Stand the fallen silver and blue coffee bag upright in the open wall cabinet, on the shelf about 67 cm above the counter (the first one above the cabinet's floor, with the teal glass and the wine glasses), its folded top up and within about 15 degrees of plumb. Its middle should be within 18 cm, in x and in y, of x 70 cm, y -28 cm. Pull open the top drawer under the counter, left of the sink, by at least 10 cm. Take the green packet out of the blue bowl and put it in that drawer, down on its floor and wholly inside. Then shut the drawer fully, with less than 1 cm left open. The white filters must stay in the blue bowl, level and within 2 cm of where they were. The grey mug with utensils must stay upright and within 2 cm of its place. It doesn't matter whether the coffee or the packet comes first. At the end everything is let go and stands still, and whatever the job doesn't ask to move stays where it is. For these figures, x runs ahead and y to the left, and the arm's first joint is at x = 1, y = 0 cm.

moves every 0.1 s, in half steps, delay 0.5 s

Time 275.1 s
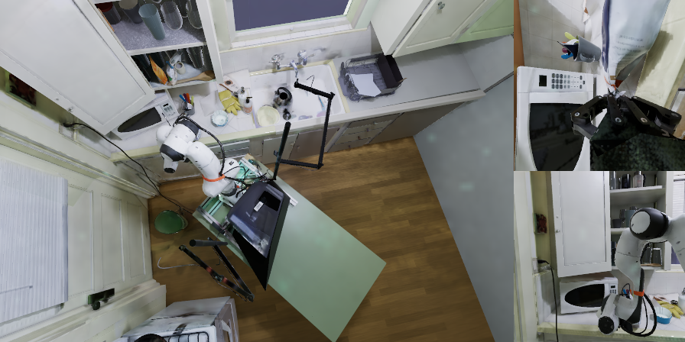C574 R361905433494545589522588457009e415767364

R516356499506504525493
R518348499507504533493
R521344496505506539493
R520326497504508548493
R520358497505508536493
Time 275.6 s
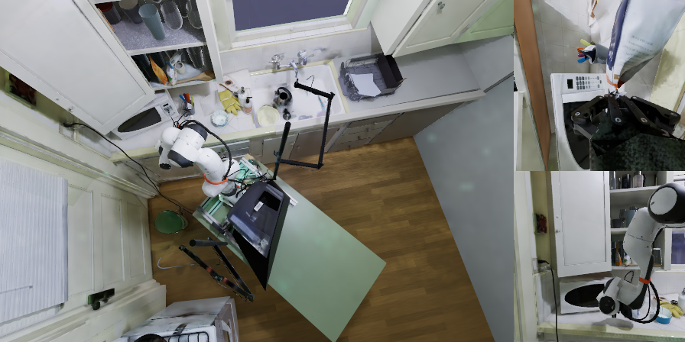C574 R361883433491546588511588455008e429755353

R520350497505508539493
R521346496506508542493
R520332497505510549493
R521316499505510554493
R520358497505508539493
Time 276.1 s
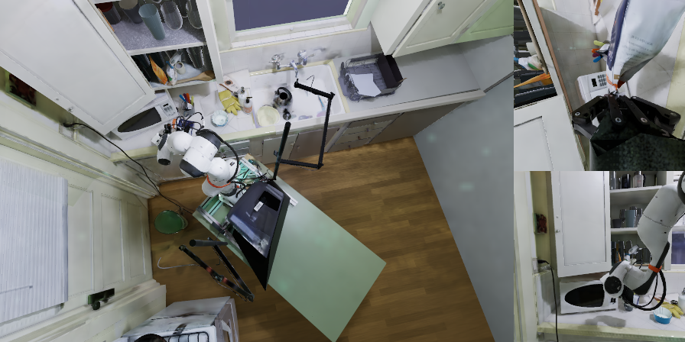C574 R361859433484544588491589454008e446749339

R520356497505506539493
R520354497504508541493
R519338502502508547493
R516320505504508548493
R509356504505506536492
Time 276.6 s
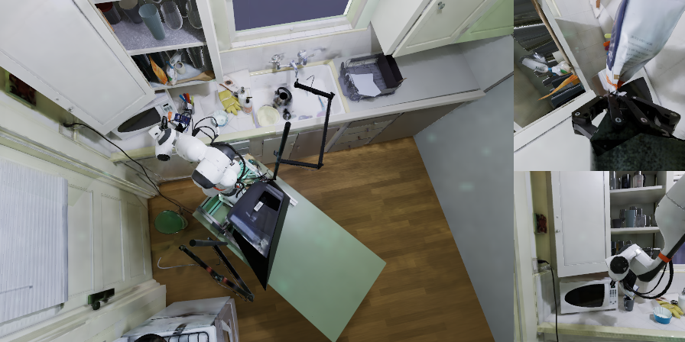C574 R362834434477538589466583456008e461749326

R507354508505506536492
R506352509502506537492
R504332515503506540492
R504316518504506541492
R502360514504504528492
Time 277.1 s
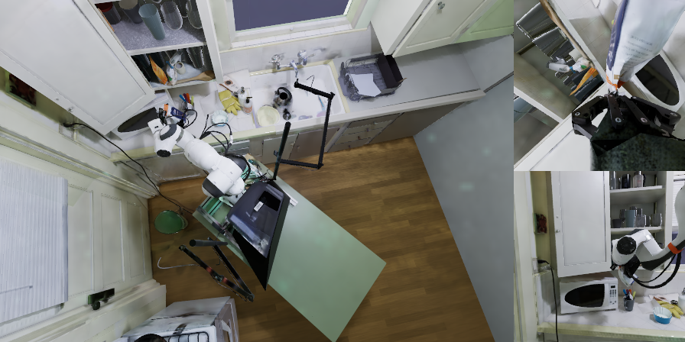C574 R365810434472532591445572458008e472752317

R502360514502504527492
R500356517502504527492
R499336522503504530492
R501320526504502531492
R501316528504502528492
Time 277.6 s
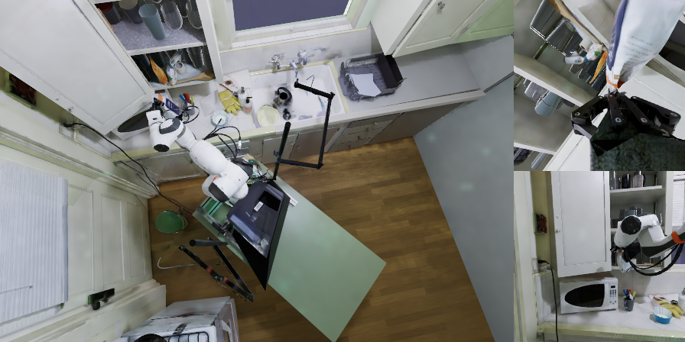C574 R366786436470525592428557461008e479754312

R500316533502502527492
R499318534501502526492
R494322538502504524492
R491324541502504524492
R489326544500506523492
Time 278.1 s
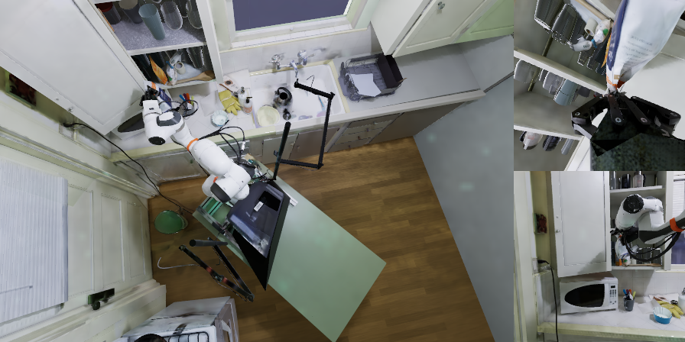C574 R367761438469519593417543463008e480755312

R491326546500506523492
R491324546500506523492
R489370537499506514492
R490418530500504507492
R489458522
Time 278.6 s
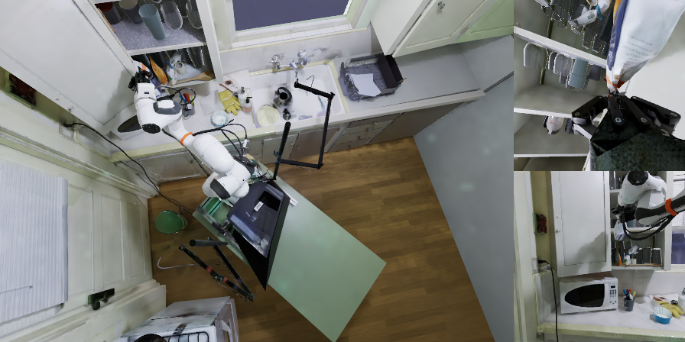C574 R369731442467512594410527465008e480754316

R491478516
R494482511
R500480507
R501482506
R499488504
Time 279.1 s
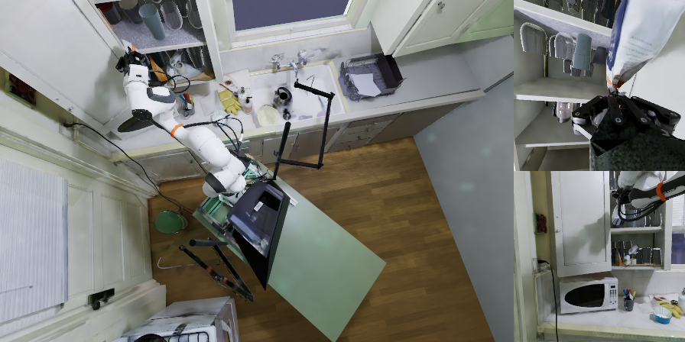C574 R369709447467508594407516466008e475751322

R499494504
hold
hold
hold
hold
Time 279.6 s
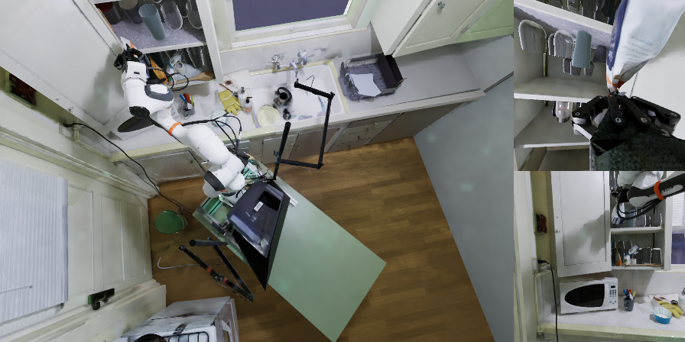C574 R368706448468508594407516467008e473750324

hold
R502502527512500504492
R499502557525502507493
R498502572531502509492
R492508590531500509492
R486508595530498510492
R484500598530498510493
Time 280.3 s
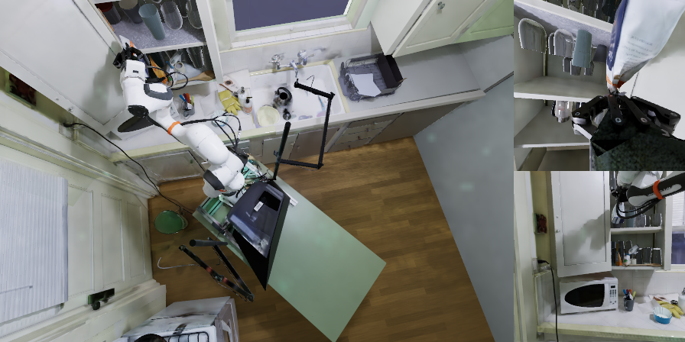C574 R368706449468508594407517467008e472750325

R475498599521496509492
R467498600512494507493
R461498598506494505492
R466496577505494504493
R468496579505494504493
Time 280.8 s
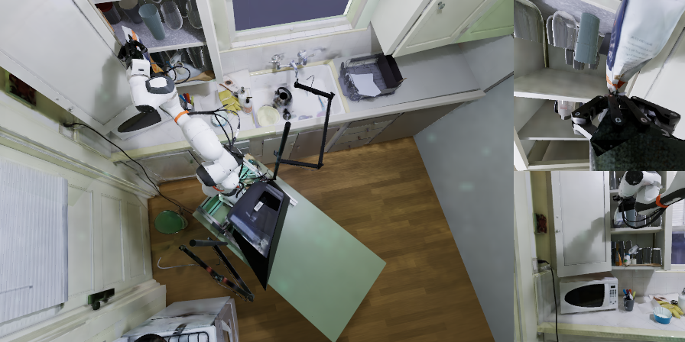C574 R369707462471490595406520473008e465749329

R472496574505494504493
R476496572503494502493
R478498566503494502493
R481498558502494504493
R486498542502494504493
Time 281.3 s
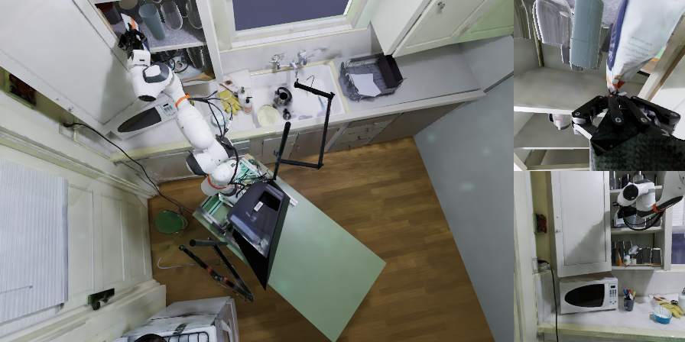C574 R365708479472484595405520475008e455748340

R491506528499494504493
R494512518499492504493
R499516512499492504493
R500520510499494504493
R503520510500494503493
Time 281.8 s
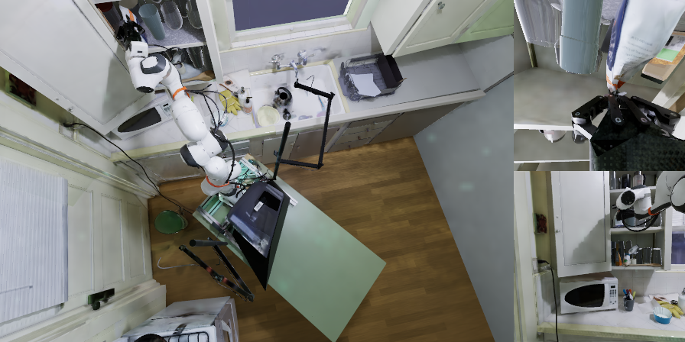C574 R361708490472482594405520476008e448750349

R503522510
R504522508
R505518506
R506512505
R506510502
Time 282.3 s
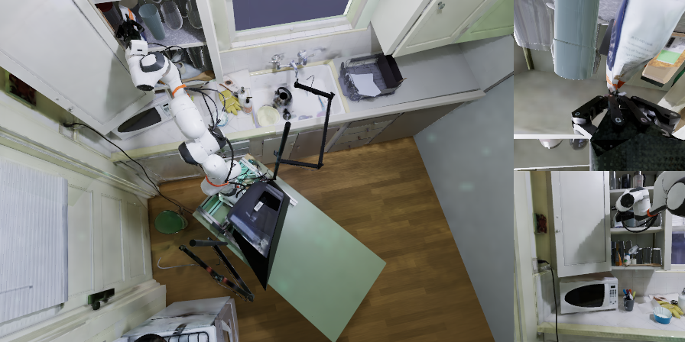C574 R359710493471482594405520475008e446751352

R506508502
R506508502
R506508502
R506506502
R504506501
